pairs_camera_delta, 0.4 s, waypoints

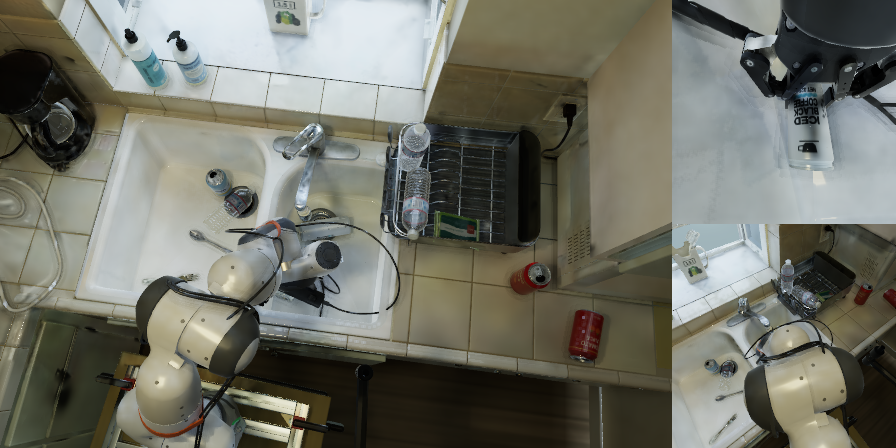R -121 135 1488, -31 17 94, 87 44 20, 58. Camera 1289, 0 -29 -96

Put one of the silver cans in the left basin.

position x=+5 y=-5 z=-32 rotation rx=-0.2 ry=+0.1 rz=-0.9 grip=-1
